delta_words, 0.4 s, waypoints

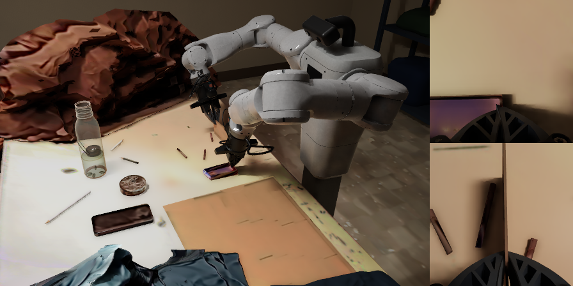R 1 722 1326, 32 87 -37, -88 13 -45, 2. L 61 767 1108, -13 95 28, 91 0 41, 2. Camera 789, 0 52 85, 100 0 0

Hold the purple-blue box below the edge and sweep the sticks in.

R down 1 tipaway 0 close 2 L right 6 up 31 cw 8 close 2
